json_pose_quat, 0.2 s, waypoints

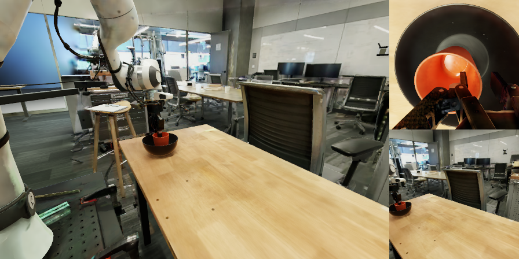R 461 374 76, 0 -15 -99, -1 99 -15, 32. Camera 186 -418 395, 49 80 -33, 85 -52 0
{"arm": {"position": [0.461, 0.374, 0.076], "rotation": [0.000, -0.004, 0.997, -0.074], "gripper": 0.032}}

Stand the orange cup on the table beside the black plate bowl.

{"arm": {"position": [0.463, 0.375, 0.077], "rotation": [-0.001, -0.005, 0.997, -0.079]}}
